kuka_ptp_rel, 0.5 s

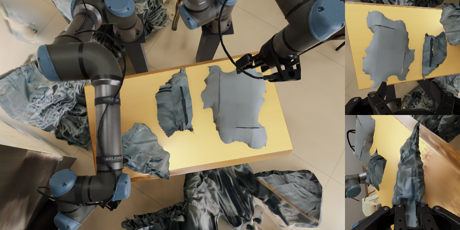R joints -92 -145 -37 -128 118 -59, 665 -260 719, -53 51 -68, 49 -48 -73, 20. L joints -67 -78 -92 -105 80 21, 418 211 942, 0 -21 -98, 4 -98 21, 87. Camera 666 -75 1666, -17 2 -98, 11 99 0

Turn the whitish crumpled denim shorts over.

R: PTP_REL {A1 -0.09, A2 -0.21, A3 0.84, A4 -0.34, A5 -0.43, A6 -0.53}
R: GRIP(0.2)
